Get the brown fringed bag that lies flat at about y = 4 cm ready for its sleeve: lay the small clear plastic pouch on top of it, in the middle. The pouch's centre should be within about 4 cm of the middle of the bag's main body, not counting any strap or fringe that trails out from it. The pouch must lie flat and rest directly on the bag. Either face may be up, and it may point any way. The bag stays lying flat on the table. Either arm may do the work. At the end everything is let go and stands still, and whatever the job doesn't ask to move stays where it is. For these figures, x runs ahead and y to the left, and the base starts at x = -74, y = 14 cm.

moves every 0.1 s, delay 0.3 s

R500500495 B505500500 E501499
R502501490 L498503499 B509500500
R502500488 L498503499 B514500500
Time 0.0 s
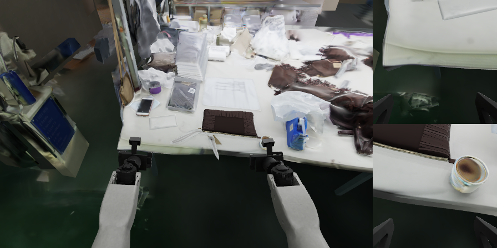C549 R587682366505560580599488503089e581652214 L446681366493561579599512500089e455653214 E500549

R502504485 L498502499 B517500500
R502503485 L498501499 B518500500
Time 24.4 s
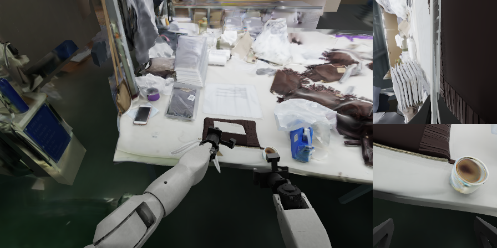C549 R581683347505560580599488503089e575652195 L536683405535532588489595470012e457636271 E500549

hold
hold
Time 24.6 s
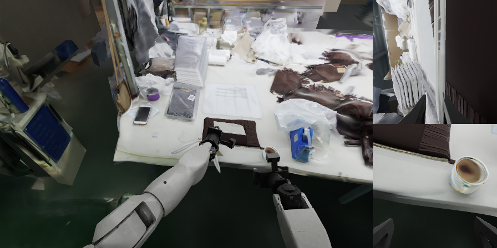C549 R581683347505560580599488503089e575652195 L536683405535532588489595470019e457636271 E500549

hold
L500502499493500503511
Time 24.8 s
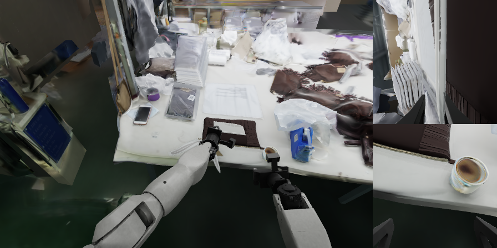C549 R581683347505560580599488503089e575652195 L536683405535532588489595470019e457636271 E500549

L500502499487500505511
L500497499484500506515
L497492500485500506510
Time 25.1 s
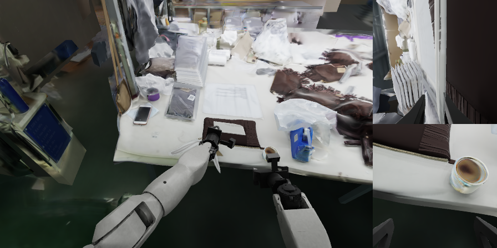C549 R581683347505560580599488503089e575652195 L536685404535536586487593466024e457635272 E500549

L493491491488500505512
L490492482492499503507
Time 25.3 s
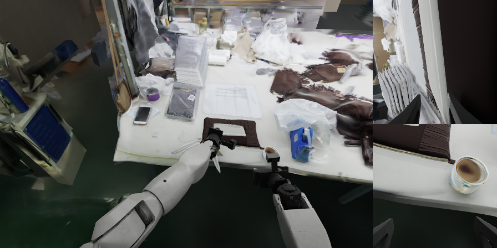C549 R581683347505560580599488503089e575652195 L537686403534548581482588455033e456634273 E500549

L490485481495499502523
L492481482497500501520
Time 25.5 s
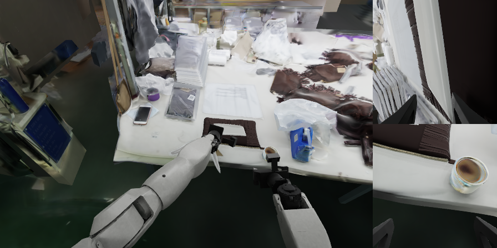C549 R581683347505560580599488503089e575652195 L536683402532556576479583448041e454633275 E500549

L493467488499500500537
L495457492500500500527
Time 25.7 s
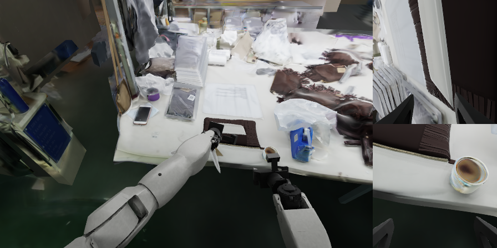C549 R581683347505560580599488503089e575652195 L534679398530560574478580444057e449633274 E500549

L496471496500500500516
L497487501
